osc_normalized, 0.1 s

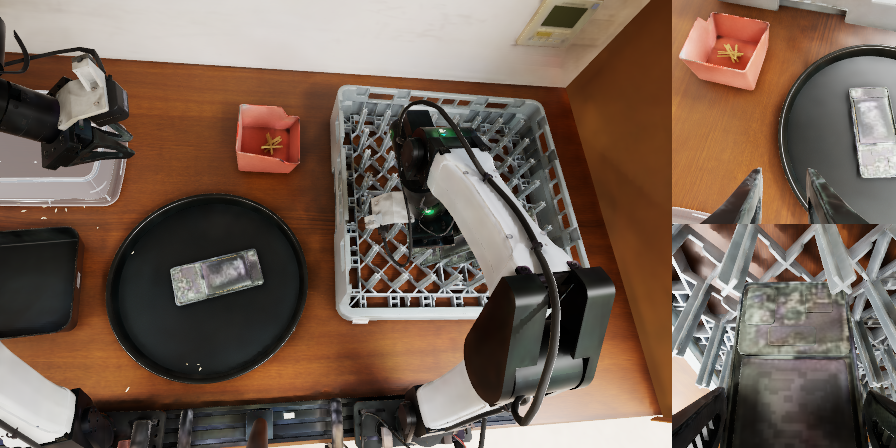R 317 -286 137, 0 -42 -91, 100 -2 1, 73. L 384 205 241, 19 -64 -74, -97 -25 -4, 24. Camera 48 -12 760, 39 -15 -91, -3 -99 15

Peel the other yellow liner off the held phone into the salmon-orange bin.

[-0.001, 0.001, -0.021, 0.002, -0.002, 0.004, -0.15, 0.000, 0.000, 0.000, 0.000, 0.000, 0.000, 0.46]
